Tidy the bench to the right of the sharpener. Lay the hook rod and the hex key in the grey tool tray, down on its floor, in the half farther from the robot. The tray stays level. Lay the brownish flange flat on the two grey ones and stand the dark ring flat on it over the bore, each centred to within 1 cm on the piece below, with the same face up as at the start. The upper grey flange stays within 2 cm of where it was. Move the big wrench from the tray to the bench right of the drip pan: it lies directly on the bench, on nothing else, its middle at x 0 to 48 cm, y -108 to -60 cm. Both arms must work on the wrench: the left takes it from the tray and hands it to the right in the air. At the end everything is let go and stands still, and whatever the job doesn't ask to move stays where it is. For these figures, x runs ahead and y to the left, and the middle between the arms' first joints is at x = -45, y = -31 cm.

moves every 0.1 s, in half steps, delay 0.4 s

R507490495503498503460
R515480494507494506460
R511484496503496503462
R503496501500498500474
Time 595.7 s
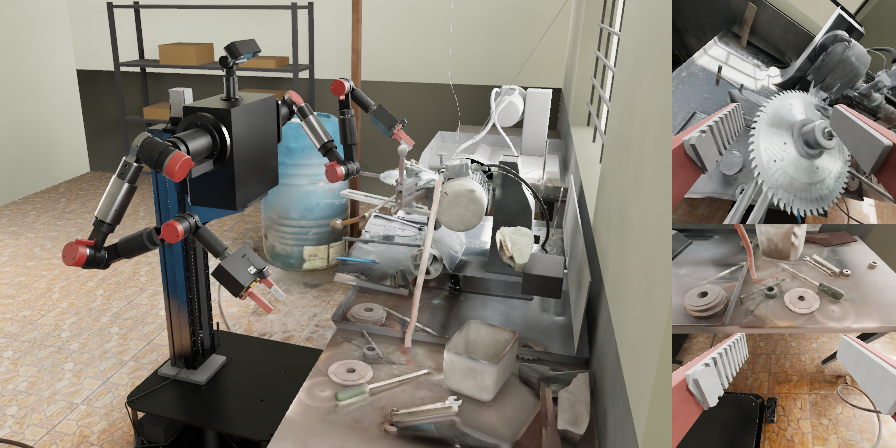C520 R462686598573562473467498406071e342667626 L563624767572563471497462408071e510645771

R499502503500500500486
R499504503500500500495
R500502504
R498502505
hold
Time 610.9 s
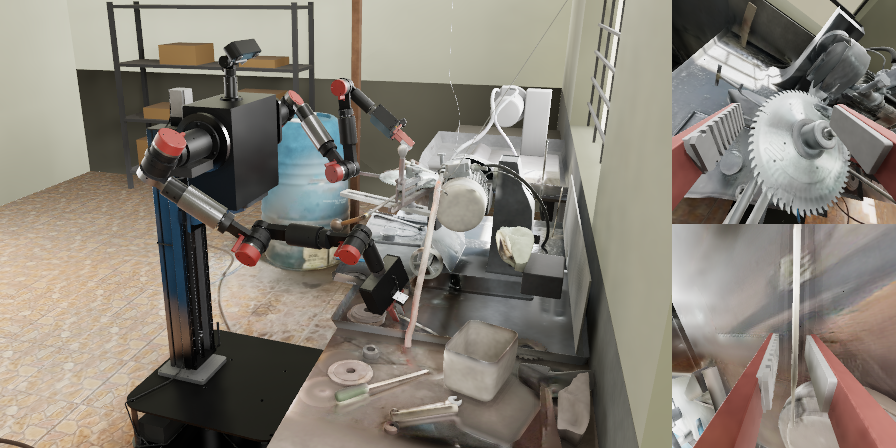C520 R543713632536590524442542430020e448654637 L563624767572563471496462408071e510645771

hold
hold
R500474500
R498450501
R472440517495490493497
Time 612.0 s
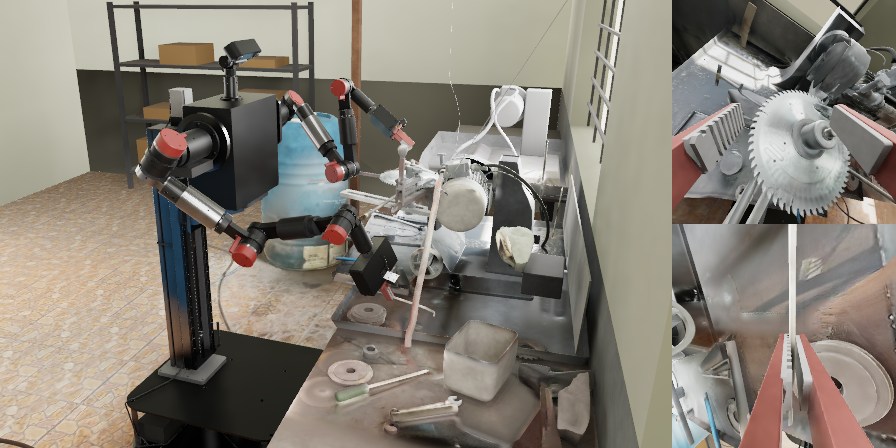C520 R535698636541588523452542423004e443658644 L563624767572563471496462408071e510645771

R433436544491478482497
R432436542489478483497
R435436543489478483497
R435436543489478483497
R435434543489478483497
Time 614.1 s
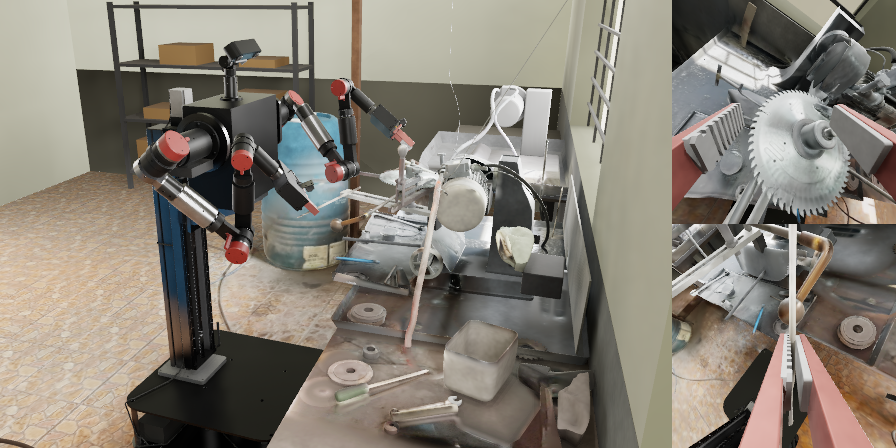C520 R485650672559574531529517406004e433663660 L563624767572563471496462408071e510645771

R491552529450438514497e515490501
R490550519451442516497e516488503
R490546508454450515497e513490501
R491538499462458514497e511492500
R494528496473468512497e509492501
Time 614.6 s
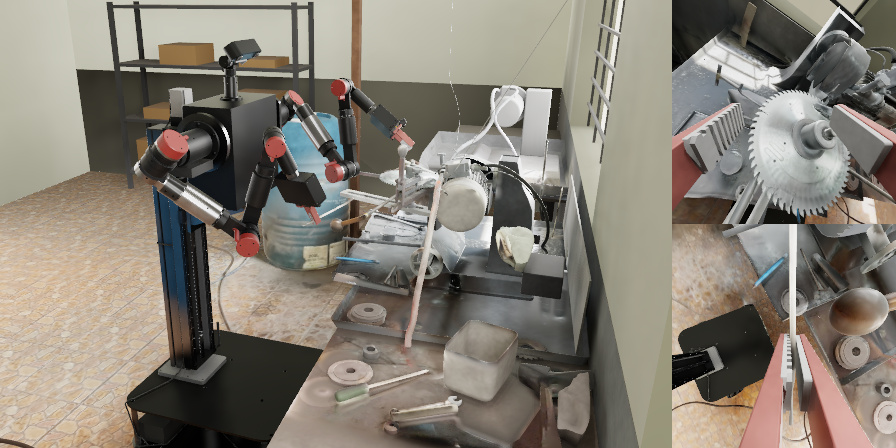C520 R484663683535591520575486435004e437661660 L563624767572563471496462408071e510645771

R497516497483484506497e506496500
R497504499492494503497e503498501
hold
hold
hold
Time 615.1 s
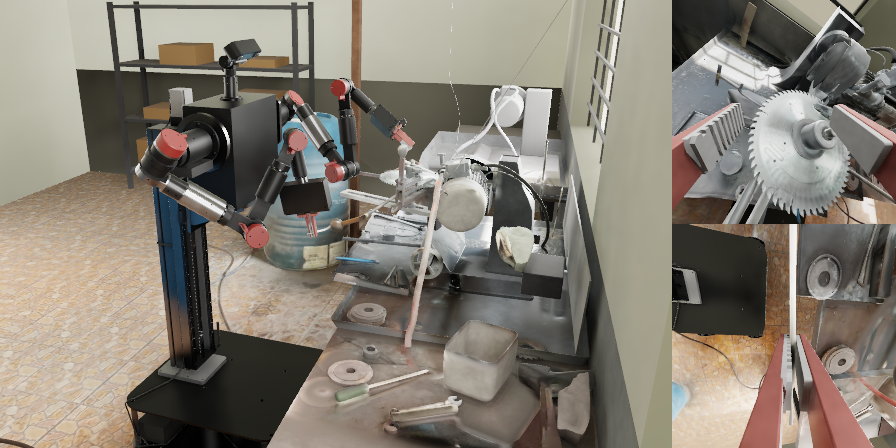C520 R482673684519598498595481476004e440658660 L563624767572563471496462408071e510645771

hold
R505502502e500500500
R520508508500500496497e499500498
R537514514499498492497e500500496
R552522519497496492497e505498496
R564530528498496490497e507498495
R572536533498496488497e506498493
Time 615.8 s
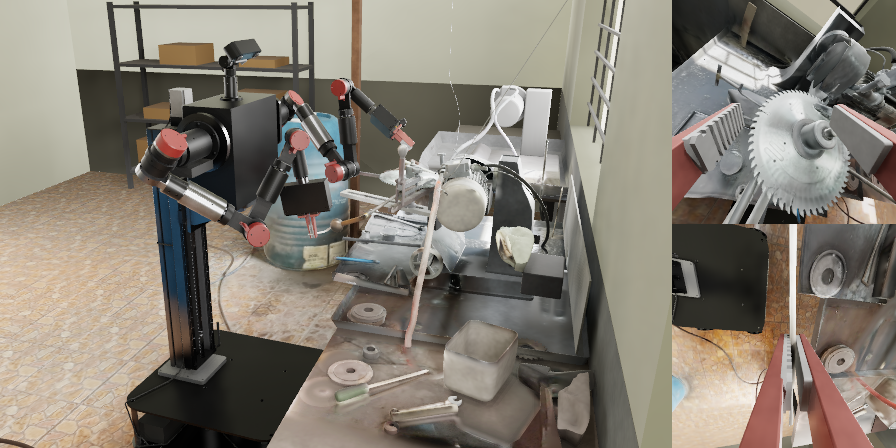C520 R483674684519598496596480479004e440658660 L563624767572563471496462408071e510645771

R577544536499496485497e508498493
R580552539501496485497e507498489
R578558537501498487497e509496490
R575562536504498488497e510496492
R573564531504498488497e509496490
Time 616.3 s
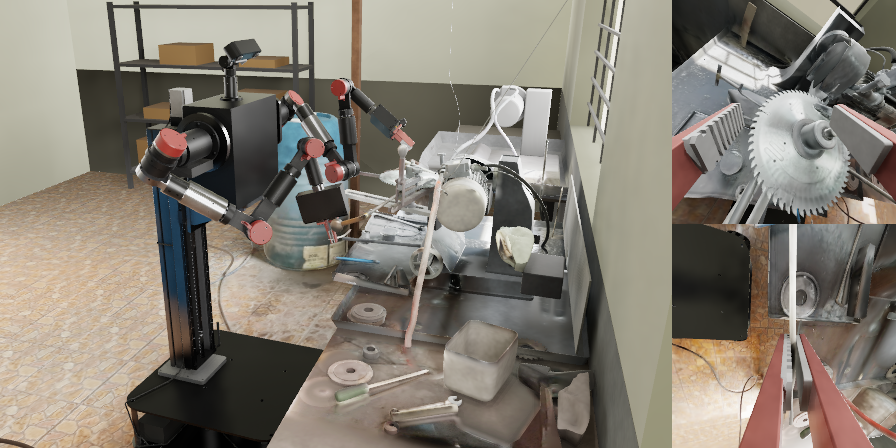C520 R500682692529596495594470482004e441657659 L563624767572563471496462408071e510645771

R566564523504502488497e507496491
R559560517505502490497e507496491
R553556510505502492497e508496493
R544548505505504492497e505498492
R534540500504504492497e504500492
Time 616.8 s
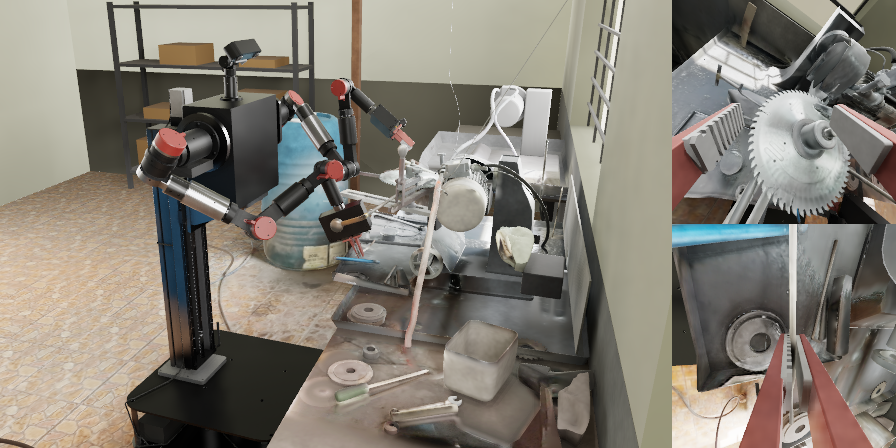C520 R520698702541591499590459482004e443657657 L563624767572563471496462408071e510645771

R525528497502502495497e502500495
R515516499e501500497
R506506500e501500497
hold
hold
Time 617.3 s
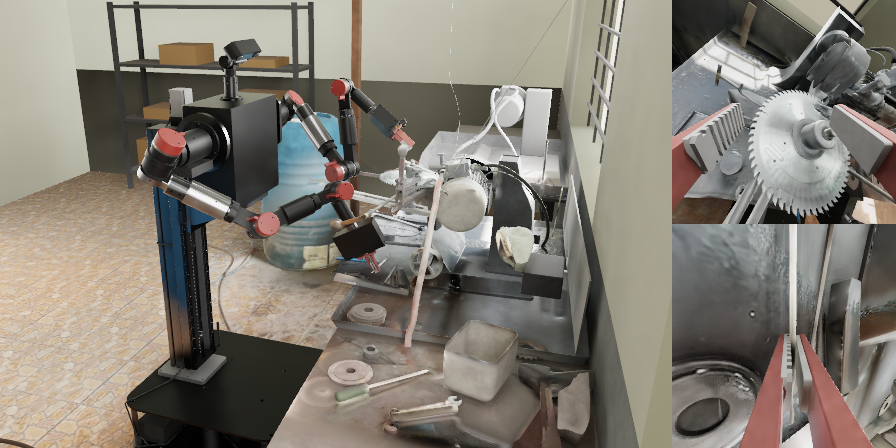C520 R532711704548588501586453478004e445656655 L563624767572563471496462408071e510645771

hold
hold
R500500500502500499514
R500500500502500499511
R500498500500500500505
hold
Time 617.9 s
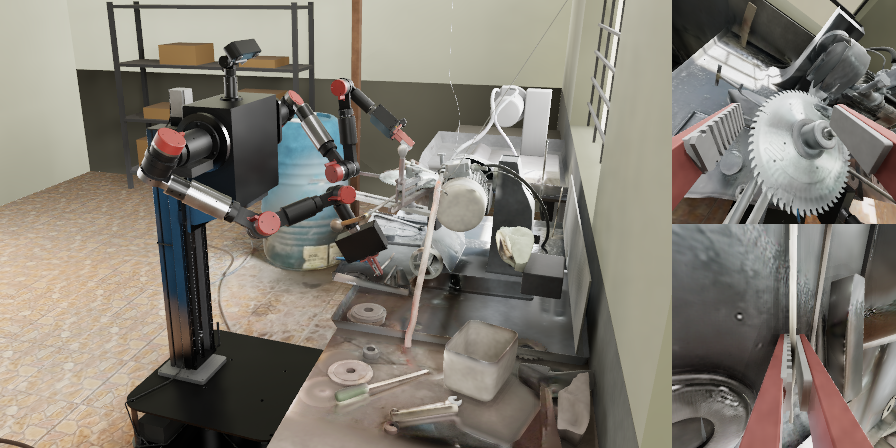C520 R534712703549587502585453477004e445656655 L563624767572563471496462408071e510645771

hold
hold
R491472499
R485442499
R460434502509502501500
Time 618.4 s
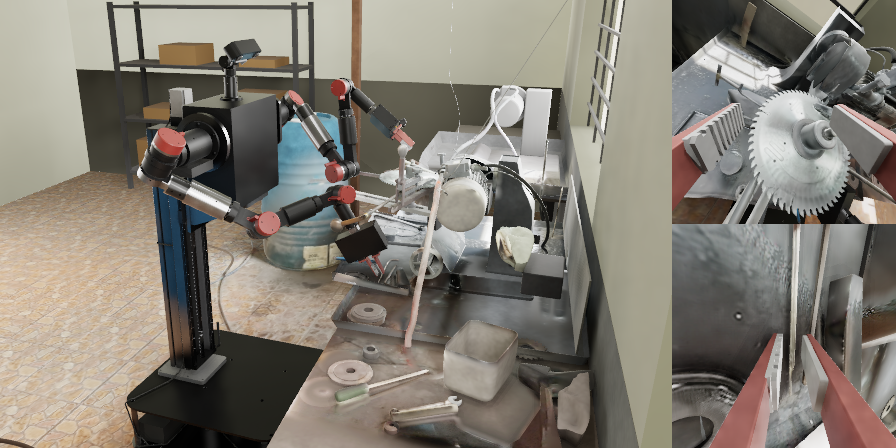C520 R534712703549587502585453477015e445656654 L563624767572563471496462408071e510645771

R436434505516502503500
R427438504519502506500
R427434505519504506500
R429434503519504506500
R430432502521502505500
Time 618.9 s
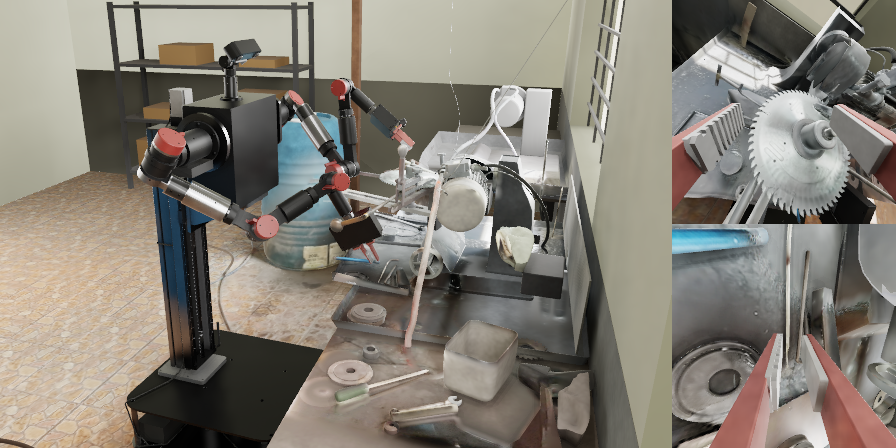C520 R528700704549587506585454475015e445657652 L563624767572563471496462408071e510645771

R433432497521504505500
R434430494521504505500
R438426489524502506504
R444424482526504507500
R452422473528504507510
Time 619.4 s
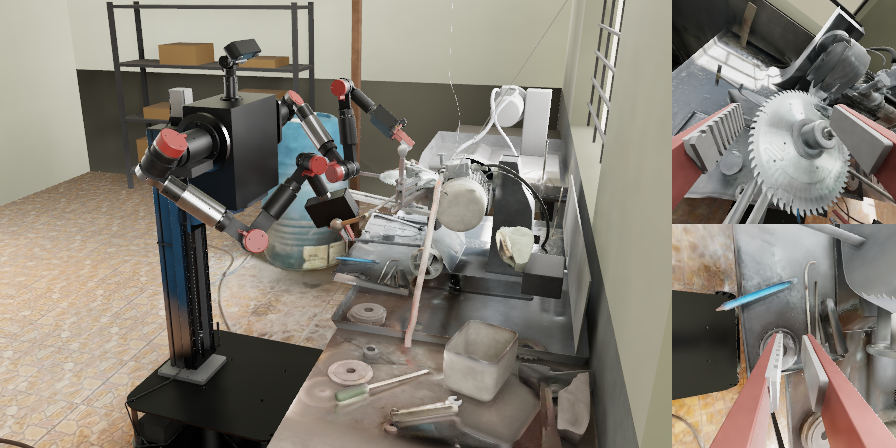C520 R508682705545587521586464464015e440662649 L563624767572563471496462408071e510645771

R456420467530504506508
R464420460530506506511
R469418456530504506508
R470418453531504508511
R470418453531504508508
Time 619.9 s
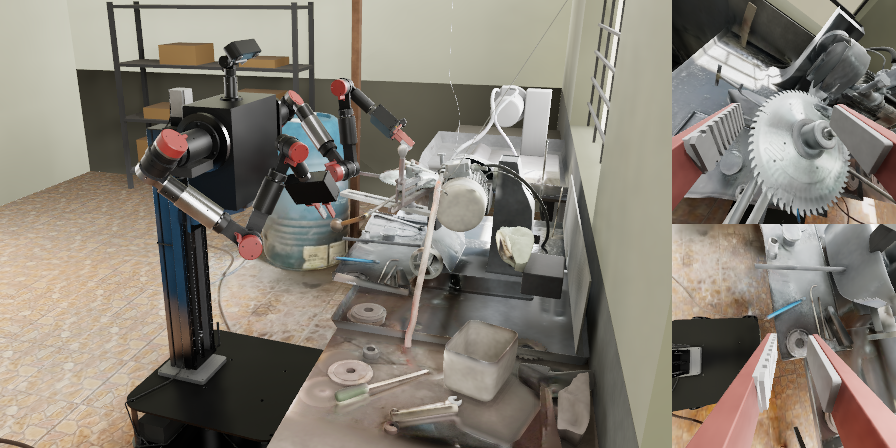C520 R492661699540582541587480454025e439662650 L563624767572563471496462408071e510645771

R485454476516502503500
R499490496
hold
hold
hold
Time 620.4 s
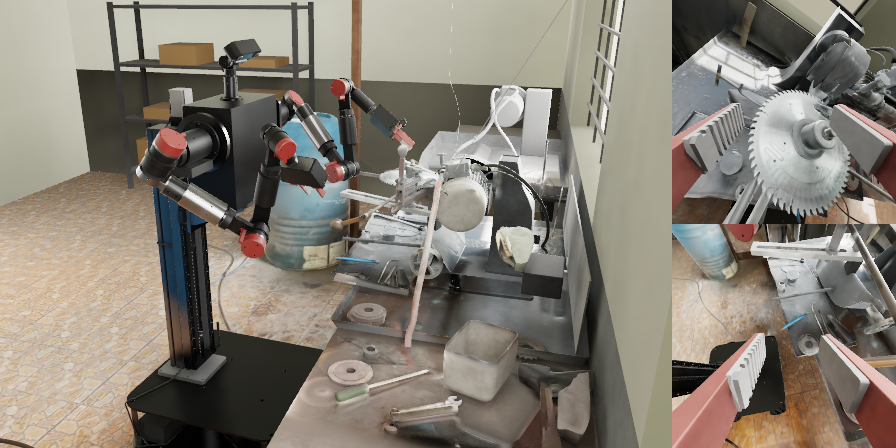C520 R484640688537571560585500448041e445656650 L563624767572563471496462408071e510644771

L532474507496510508486
L562448513494522517486
L571434514492524518479
L571434514492524518483
L540460509495512508492
L510486503
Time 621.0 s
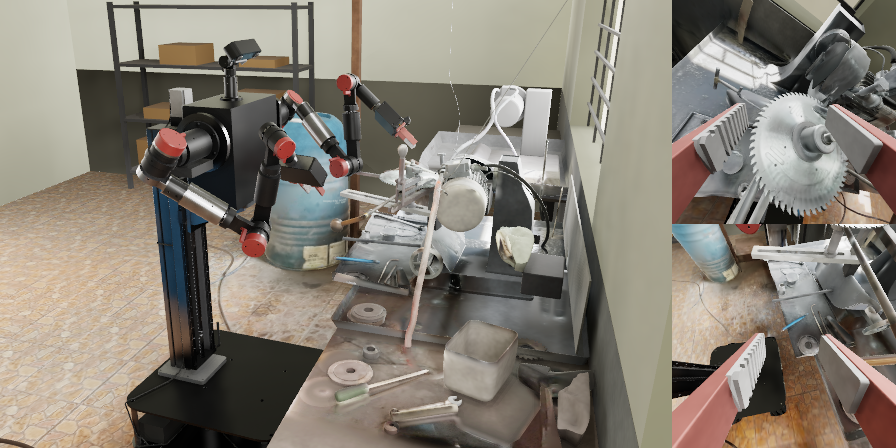C520 R484640687537571560585500448041e446655650 L567621768567566467493460408061e514639772

hold
hold
hold
L502518512509508501500e504510518
L505570543531524503500e510542562
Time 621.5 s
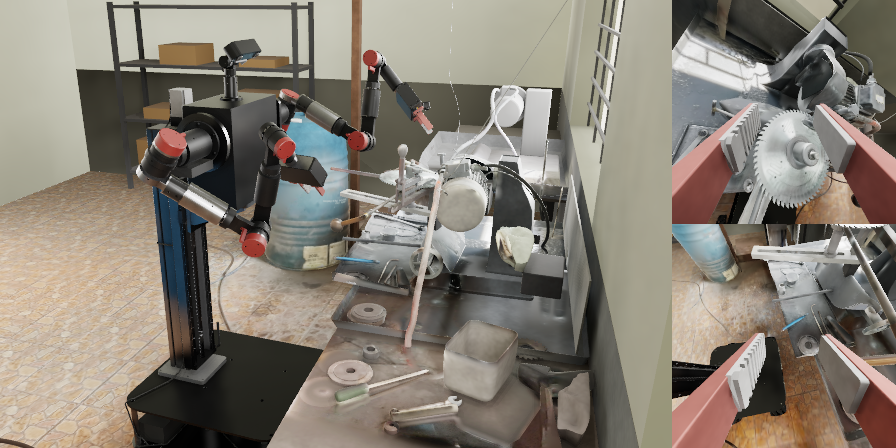C520 R484640687537571560585500448041e446655650 L579611770556570456486456411043e524624779

L502626580554542508500e508574610
L485662610565558514500e498586644
L464666622562562524500e482578654
L452638612551554528500e475554635
L461586574529534521500e478530585
L483532530510512509500e491510533
L496506506
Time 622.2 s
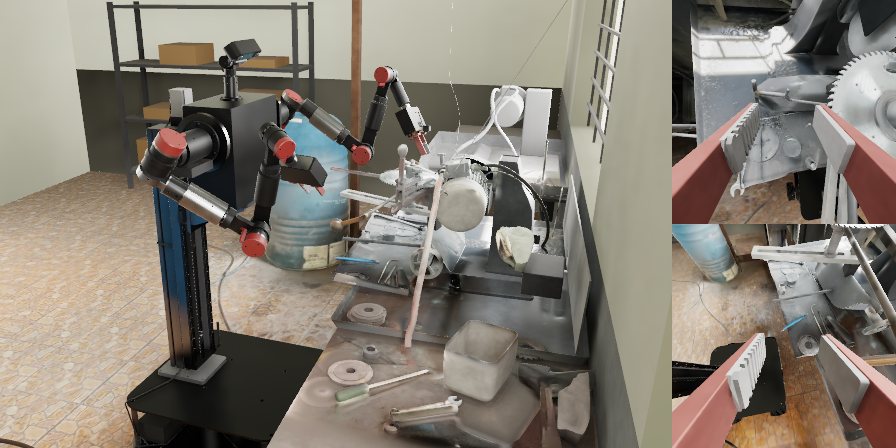C520 R484640687537571560585500448041e446655650 L577639788536589472453491412043e525636800

hold
hold
hold
L501512502e493510505
L497544510496500501500e476532511
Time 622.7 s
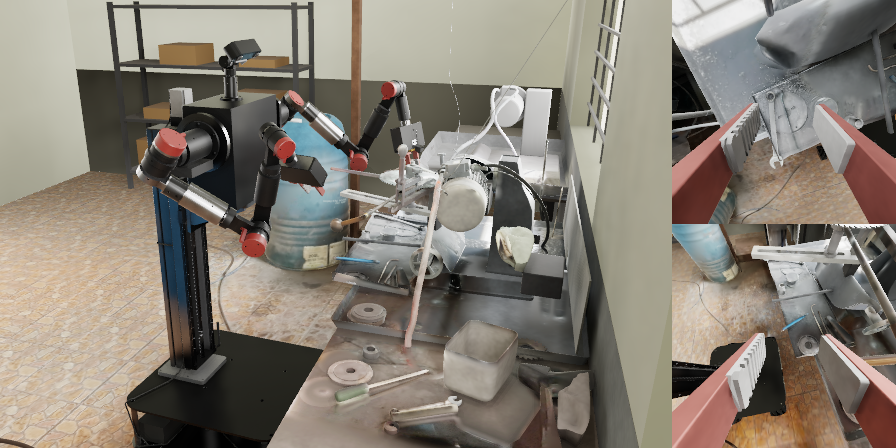C520 R484640687537571560585500448041e446655650 L571655801520597483436500423043e520644818

L491584521494498502500e454560519
L483616534494496502500e430578530
L471632549497494503500e413582536
L461632563499492503500e402576540
L455622574503492501500e398566542
L453602575506492500500e404550540
L458576565506494500500e423534533
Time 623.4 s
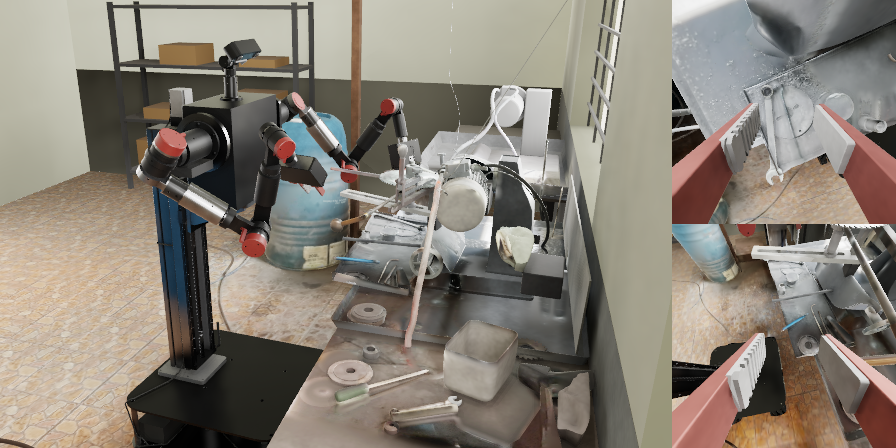C520 R484640687537571560585500448041e446655650 L568675807520596480437496422043e509656823

L472544540504496500500e452518520
L488518515e481506507
L499504503
hold
hold
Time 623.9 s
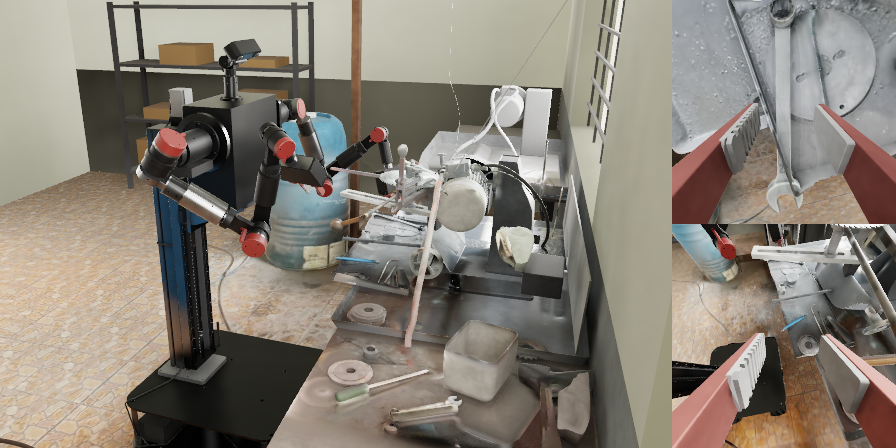C520 R484640687537571560585500448041e446655650 L558701824521596484442498418043e487670832

hold
L507504495501500504500e509496497
L520514480504500511500e536486489
L534522466509500520500e563474479
L541518466515500522500e576464474
L538508475518498519500e568462477
L526500488513498512500e546472485
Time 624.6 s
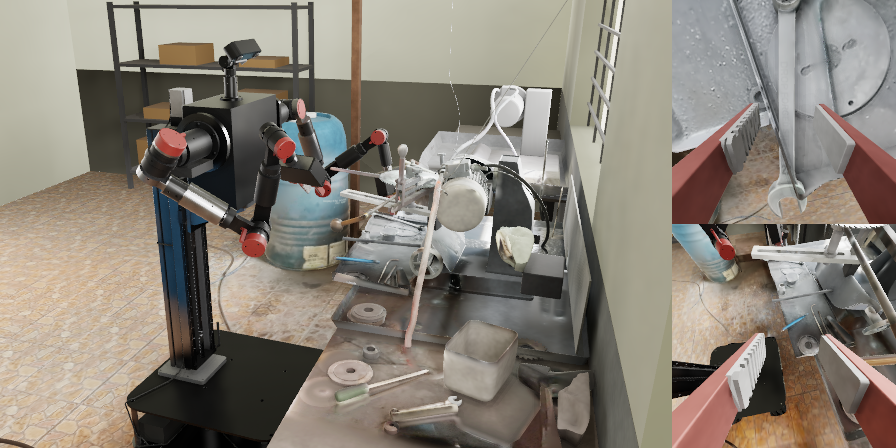C520 R484640687537571560585500448041e446655650 L558703824518597485443498418043e487670832

L511498496505500502500e517488494
hold
hold
hold
hold
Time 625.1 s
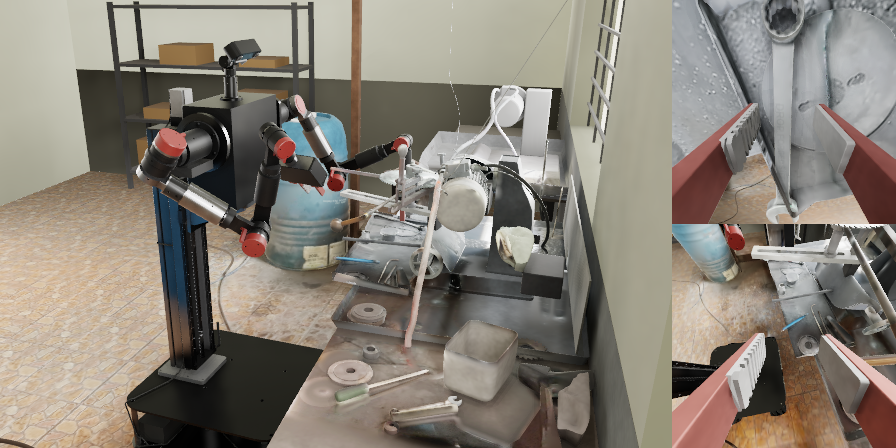C520 R484640687537571560585500448041e446655650 L566707817503600497444499417043e502663827

L500502500500500500490
L500504500500500500490
L500504500
L500506500
L500506500
L500506500
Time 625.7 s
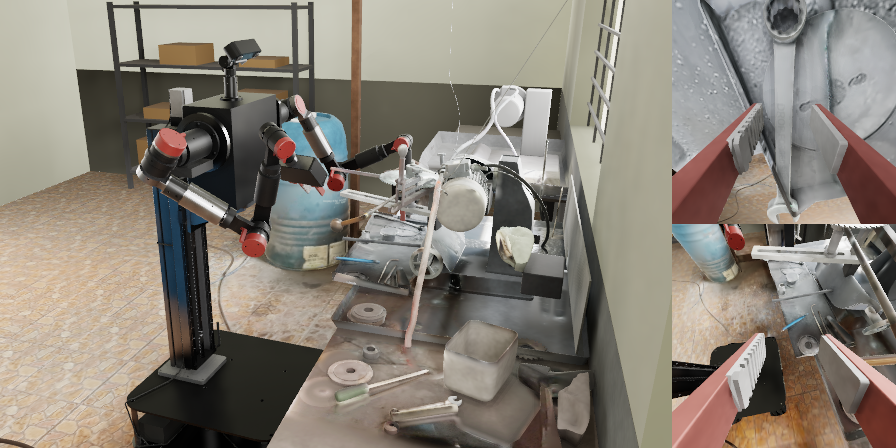C520 R484640687537571560585500448041e446655650 L566707818503600497444499417036e502663827

L500504500
L500504500
L500504500
L500504500
L500506500
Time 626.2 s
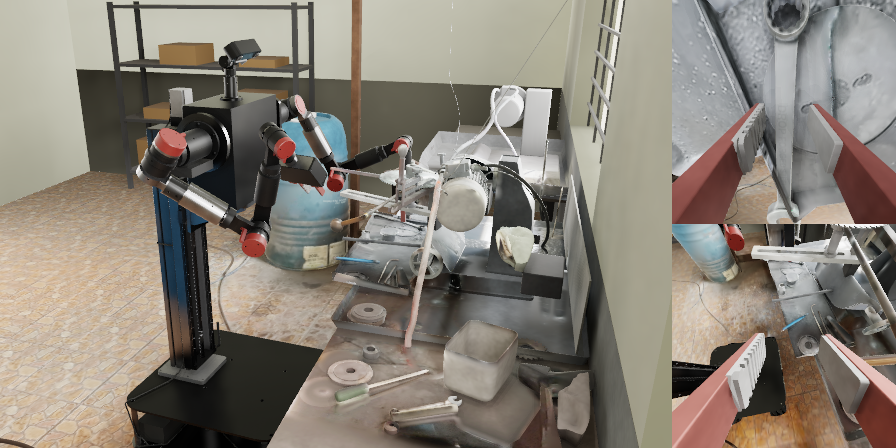C520 R484640687537571560585500448041e446655650 L567708818503600497444500417034e501663827

L500506500
L500506500
L500504500
L500504500
L500506500
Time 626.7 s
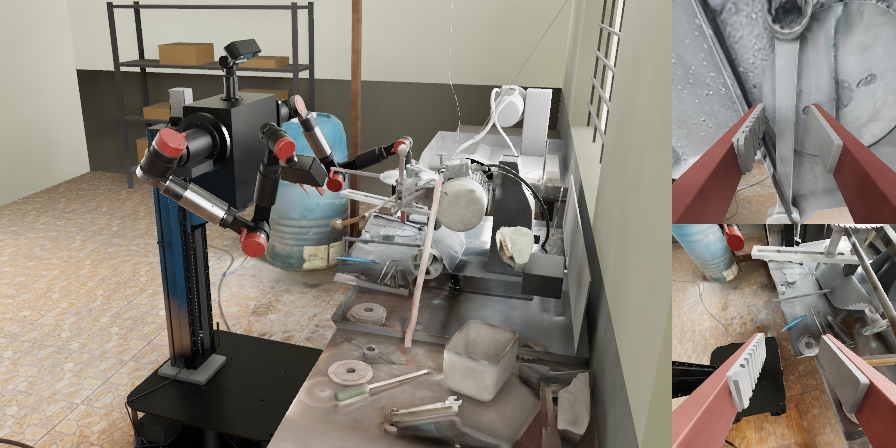C520 R484640687537571560585500448041e446655650 L567709818503600497444500417034e501663827

L500506500
hold
L500504500
L500504500
L500506500
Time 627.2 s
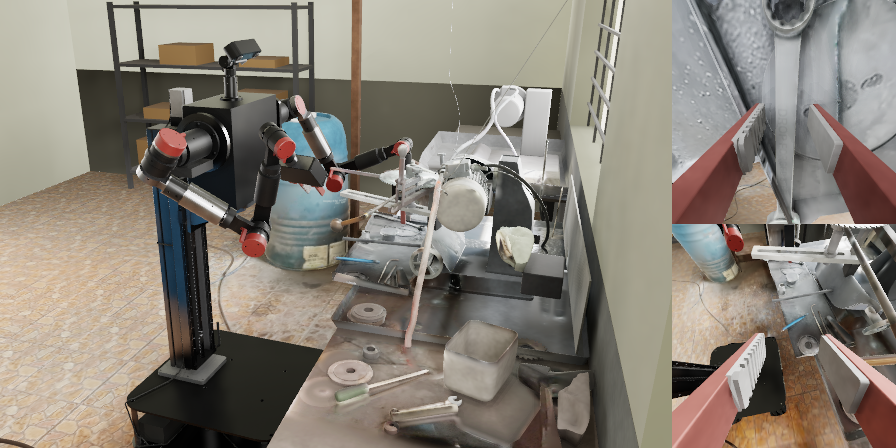C520 R484640687537571560585500448041e446655650 L567710818503600497444500417034e500664827

L500506500
L500504500
L500504500
L499506498
L499506498
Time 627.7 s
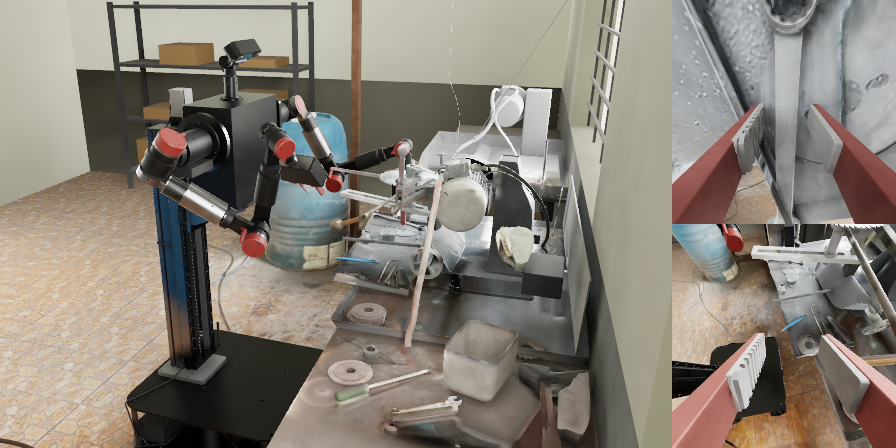C520 R484640687537571560585500448041e446655650 L567711818503600497444500417034e500664827

L500506500
hold
L500504500
L500504500
L500504500
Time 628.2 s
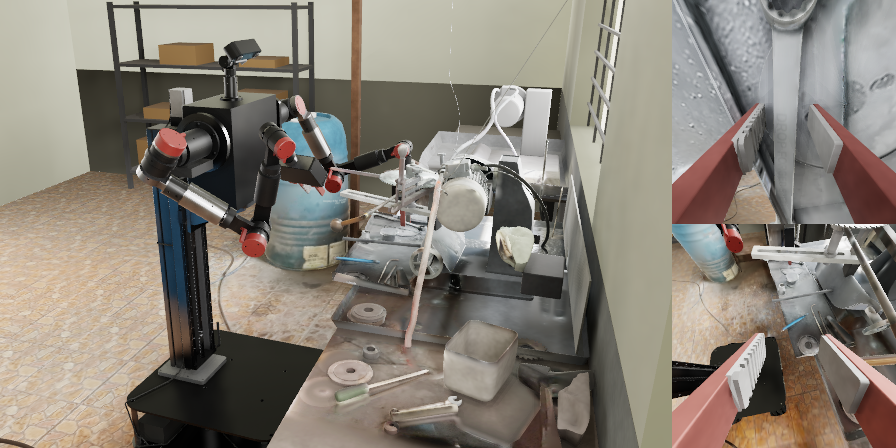C520 R484640687537571560585500448041e446655650 L567713818503600497444500417034e500664827

L500500500
L500500500
L500500500
L500498500
hold
L498500501500500500466
L498500501500500500466
L500500500500500500477
L500500500500500500479
L500500500500500500479
L500500500500500500479
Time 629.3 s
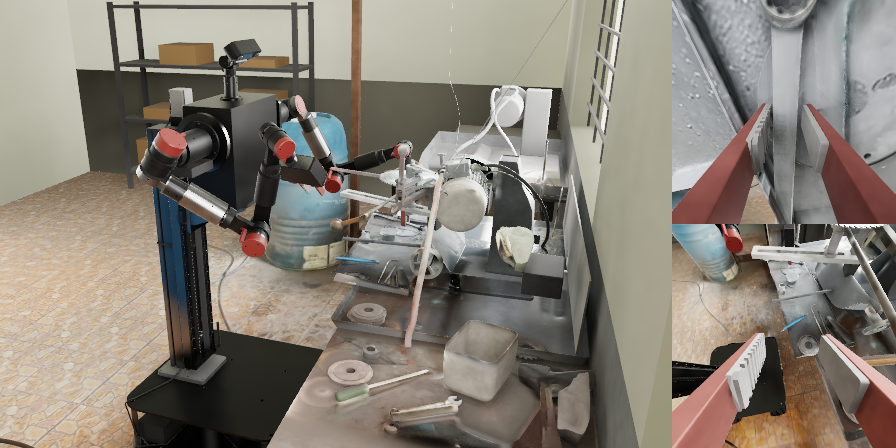C520 R484640687537571560585500448041e446655650 L567713818503600497444500417023e500664827

L499456498
L499410496
L501440497
L502486499
hold
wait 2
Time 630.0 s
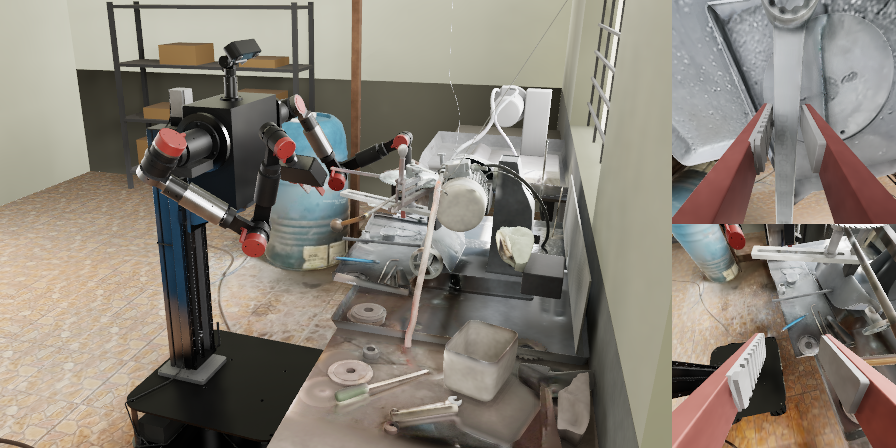C520 R484640687537571560585500448041e446655650 L566703817503600498444500417022e503662827

hold
L489460523494514500490
L477420549485528501490
L477406560485530499490
L476406558485530499490
L476408558485532499490
L476408558485530499490
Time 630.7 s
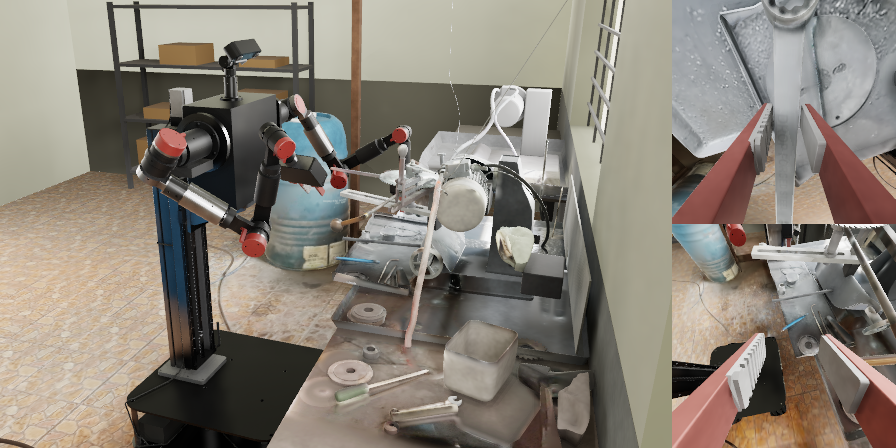C520 R484640687537571560585500448041e446655650 L564697821502600493437496422022e504659830

L488446532491516499490
L498486507
hold
hold
hold
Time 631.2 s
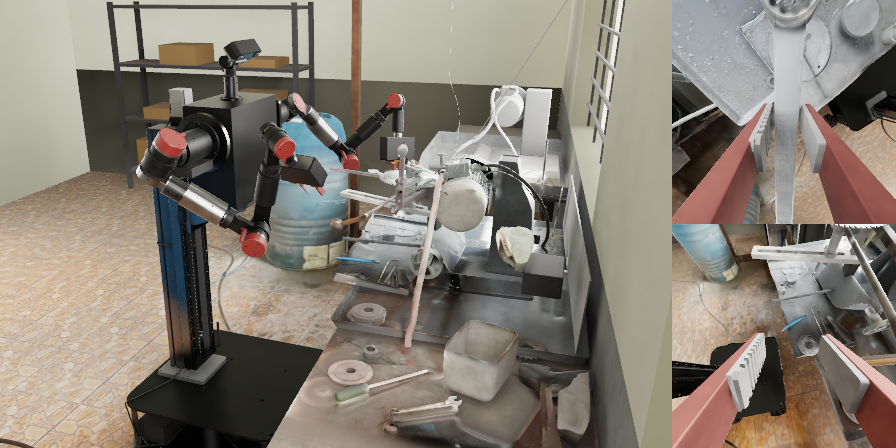C520 R484640687537571560585500448041e446655650 L558673836499598480418487444022e509648843

hold
L502496495500504500490e502496499
L504488482497516497490e506494500
L505476462494534489490e509490497
L507462444493548486490e513486495
L502452429489562483490e519478495
L494444419488576479490e521476494
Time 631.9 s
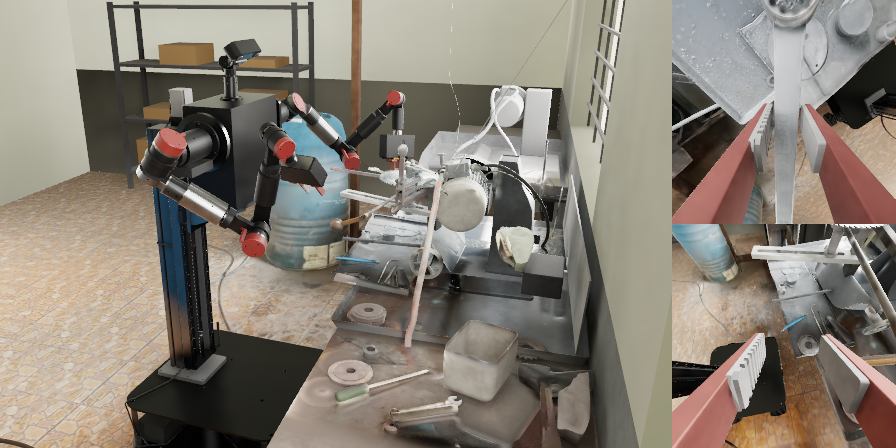C520 R484640687537571560585500448041e446655650 L558671835498598478416487447022e510646844

L485440414489586476490e523472494
L471436410490594474490e526468495
L455434412490602474490e526464495
L441436420493608475490e526460495
L427442429493610475490e525458493
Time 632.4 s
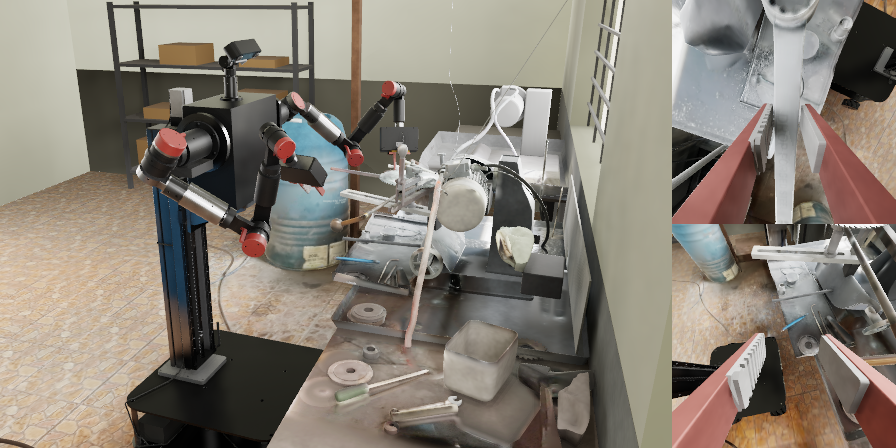C520 R484640687537571560585500448041e446655650 L558659816499595470400501504022e514641843

L417448443494612477490e523460494
L413456460497612480490e521458494
L408464476499608481490e519458495
L409472491501604485490e518460496
L415478506503598490490e516460496
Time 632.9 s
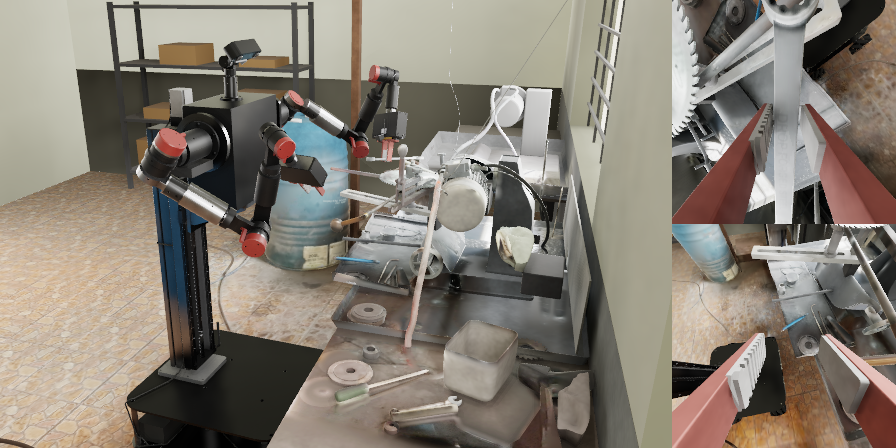C520 R484640687537571560585500448041e446655650 L542643795489594467455525586022e521631841

L423482516504590494490e511464496
L434486522503580497490e509468497
L445490524504566499490e508474499
L458492524504552499490e506476498
L469494520504538500490e504484499
